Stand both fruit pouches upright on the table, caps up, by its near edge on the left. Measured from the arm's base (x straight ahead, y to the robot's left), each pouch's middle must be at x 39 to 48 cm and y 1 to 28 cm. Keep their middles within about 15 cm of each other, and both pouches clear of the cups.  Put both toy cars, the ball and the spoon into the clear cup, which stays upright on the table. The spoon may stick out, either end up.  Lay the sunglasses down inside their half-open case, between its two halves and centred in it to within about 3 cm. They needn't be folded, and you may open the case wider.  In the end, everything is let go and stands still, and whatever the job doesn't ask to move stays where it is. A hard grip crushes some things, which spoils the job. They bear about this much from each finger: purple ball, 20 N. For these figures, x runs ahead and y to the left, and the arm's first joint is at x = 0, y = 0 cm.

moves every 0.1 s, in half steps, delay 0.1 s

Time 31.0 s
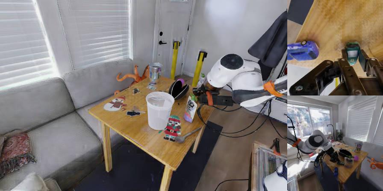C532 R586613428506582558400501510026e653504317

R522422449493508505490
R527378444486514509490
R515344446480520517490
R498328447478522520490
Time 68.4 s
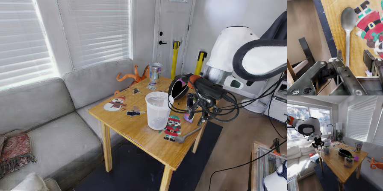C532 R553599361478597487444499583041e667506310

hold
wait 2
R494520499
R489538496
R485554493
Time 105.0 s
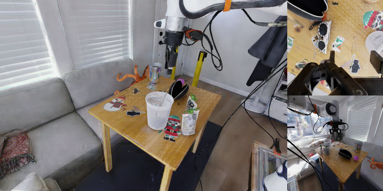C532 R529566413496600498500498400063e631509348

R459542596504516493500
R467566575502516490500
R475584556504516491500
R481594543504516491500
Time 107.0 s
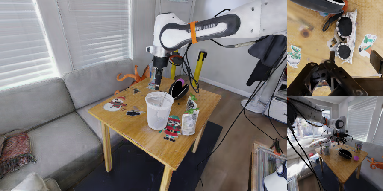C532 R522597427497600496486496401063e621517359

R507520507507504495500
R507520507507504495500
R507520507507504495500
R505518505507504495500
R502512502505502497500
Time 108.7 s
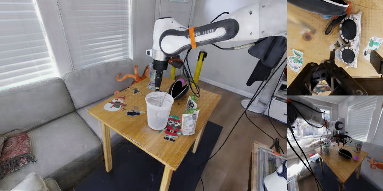C532 R523602428499600500484500401063e620517359

R502558500
R502548502500496500500
R502532502
R502524502
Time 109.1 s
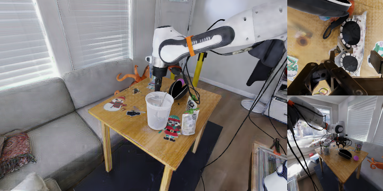C532 R523610428499600500484500401063e619518359

R504520503
R504522503
R504524503
R502524502
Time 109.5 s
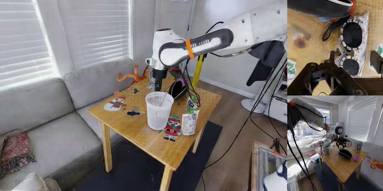C532 R523613427499600500484500401063e619518360

R501524504
R501518504
R501512504
R501506504498496500460
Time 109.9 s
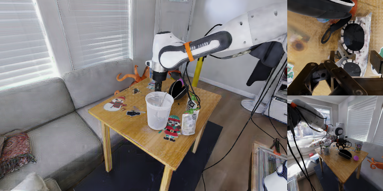C532 R523615428499600500484500401063e619519360

R502504502498496500460
R502502502498496500460
R500502502498498500460
R500502502500498500460
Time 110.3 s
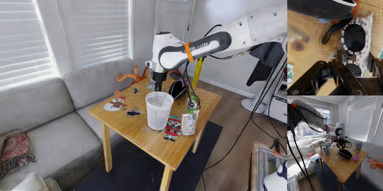C532 R523616428500600500485500401041e619519360

R500502502500498500460
R500502502500500500460
R500502502500500500460
hold
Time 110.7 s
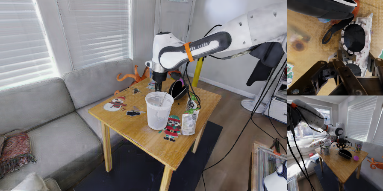C532 R523615428499600500486500401041e618519360

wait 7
R492476500
R484450501
R482424500500490500490
R482404498498478498490
R488396498498466498490
R495396497498456498490
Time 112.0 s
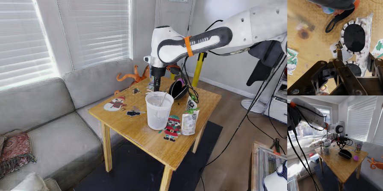C532 R520606429499600500495500400041e618519360

R508408500498452498490
R520418500498450498490
R540434504499450496490
R554444505499448496490
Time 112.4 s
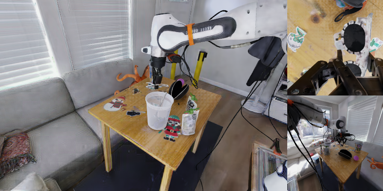C532 R520595431499600500520500402041e620518361

R572460506498448498490
R584470507498448498490
R597480503498448498490
R602484498498448498490
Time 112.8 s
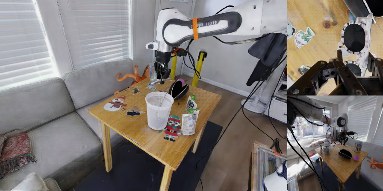C532 R530592436500600500545500411041e624516360

R601486494498448500490
R597486493498448502490
R568486485500464502490
R560486483499468504490
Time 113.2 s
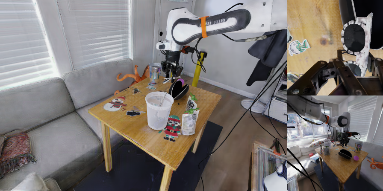C532 R543592440502600500566498425041e629513359

R553486482499470506490
R550488483499470506490
R542488484499478506490
R536488483497482505490
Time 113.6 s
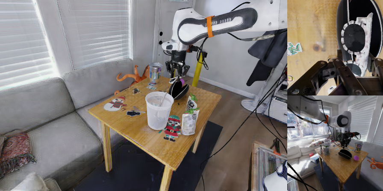C532 R550592441503600500577498436041e633511357

R530486482497484505490
R526486483496486507490
R524486482496488507490
R524486482498490508490
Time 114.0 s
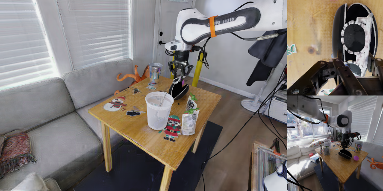C532 R554592442503600500582497442041e634510356

R522486482498490508490
R522486482498490508490
R516486479496492507490
R513486478496496507490
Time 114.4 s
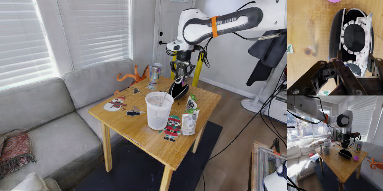C532 R557592443503600501585497447041e636510355

R507486477496500507490
R505486476496500507490
R502486478498502508490
R502486478498502508490
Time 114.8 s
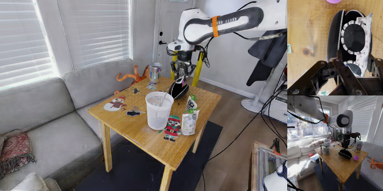C532 R557592442503600500585498448041e636509354

R504486480
R503490486
R502496492
R499500496
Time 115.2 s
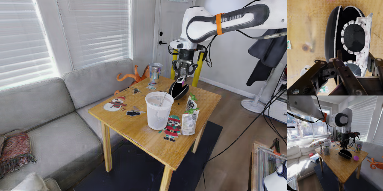C532 R558590440500600500585500447041e638508352

R496504499
R496504501
R495502503
R497500505
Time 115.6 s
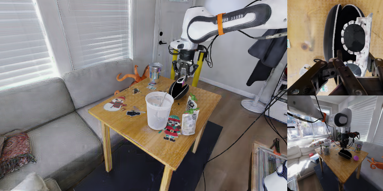C532 R558590439500600500585500447041e638508351

R497500505
R497500505
R497500504
R495500503
R495500503
R495500503
R497500504
R497500504
R497498504
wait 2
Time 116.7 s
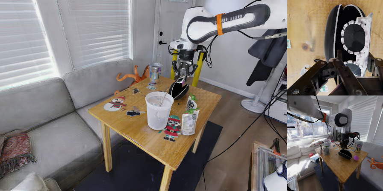C532 R558591440500600500585500447041e638508352

hold
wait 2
R502518498
R502536498
R502552498
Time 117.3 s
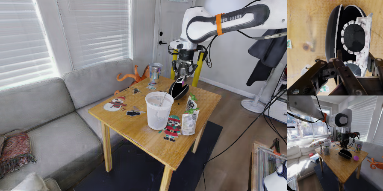C532 R557591440500600499585500447041e637508352

R502558498
R505556497
R505548495
R507532495
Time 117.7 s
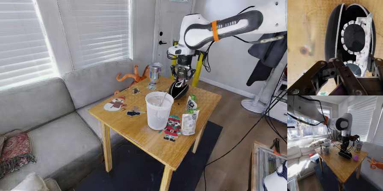C532 R557599441500600498585499447041e636509354

R507526495
R507522495
R507524495
R507526495
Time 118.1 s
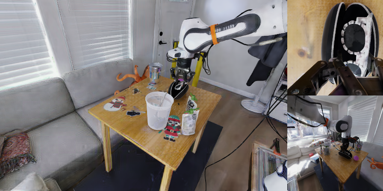C532 R557602440500600498585499447041e636509355

R507528495
R507526495
R509520496
R509512496
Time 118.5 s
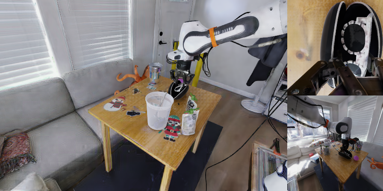C532 R557605440500600498585499447041e636510355

R509508496
R509506498
R509506498
R509506498
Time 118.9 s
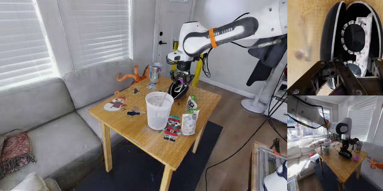C532 R557606440500600498585499447041e635510355

R509504496
R509500496
R509496496
R509496498
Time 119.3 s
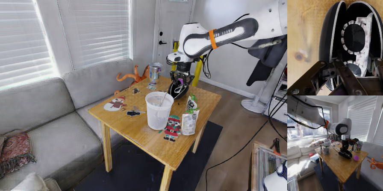C532 R557606440499600499585500447041e636509355

R506496499
R504498501
hold
hold
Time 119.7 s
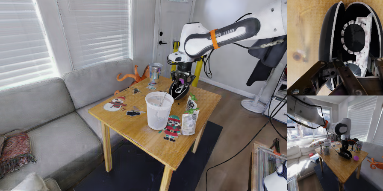C532 R558606440500600500585500448041e636509354

hold
hold
R498500502500500500514
R498500500500500500509
R498500500498500500509
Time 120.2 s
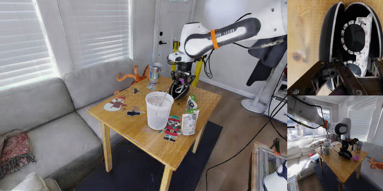C532 R558606440500600500585500447046e636509354

hold
hold
hold
hold
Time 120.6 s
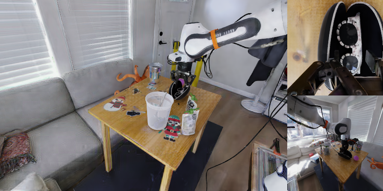C532 R558606440500600500585500447049e636509354

hold
hold
hold
hold
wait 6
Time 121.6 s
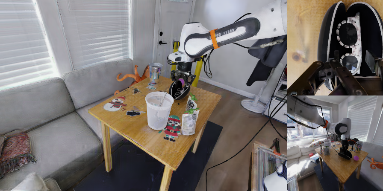C532 R558606440500600499585499447049e636509354

hold
hold
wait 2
R500478502
R499454504
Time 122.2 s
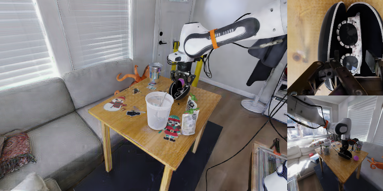C532 R558606440501600499585499447049e636509354

R505430527
R513416549
R520436573502502502525
R525464589500502502525
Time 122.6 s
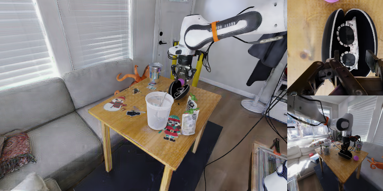C532 R559595445500600500584500446051e636510356

R521494588500502500523
R519512587498500500514
R515516580498500500506
R512512572
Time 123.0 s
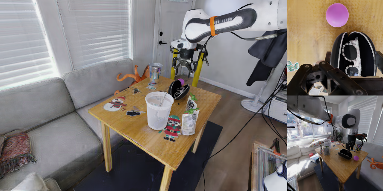C532 R563594457500600500582500443074e634512361

R510506561
R509502547
R509500538
R508500532
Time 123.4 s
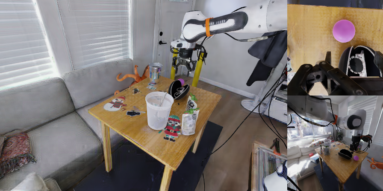C532 R564595464500600499582500443075e632516366

R508500530500498500500
R511500529
R511500529
R511500527
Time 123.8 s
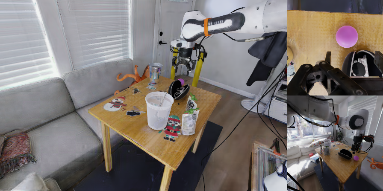C532 R564595468500600499582500442075e632517369

R511502527
R510502520
R507500516
R506500509
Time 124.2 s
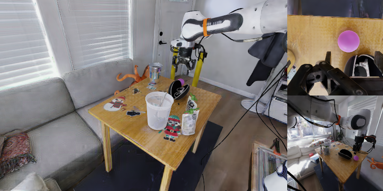C532 R565596470500600499581499442075e631518370

R507498507
R507498505
R507500505
R507500505
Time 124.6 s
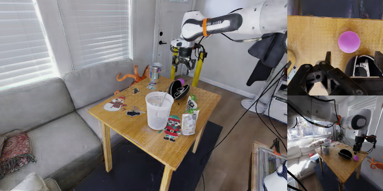C532 R565595470500600499582500443075e631519371

R505500505
hold
hold
hold
